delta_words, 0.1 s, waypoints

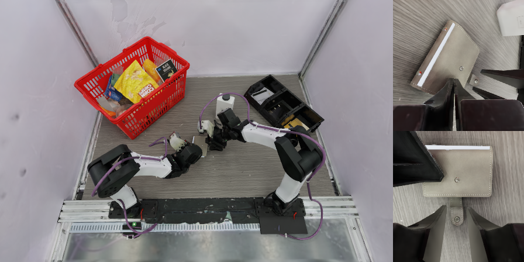R 41 907 450, -67 74 10, 15 -1 99, 31. L -21 913 430, 18 58 80, 65 -68 34, 0. Camera 952, -3 86 50, 100 3 0

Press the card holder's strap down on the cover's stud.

R right 6 down 12 near 1 ccw 1 open 1 L left 18 away 8 tipaway 2 ccw 3 tipleft 1 open 1
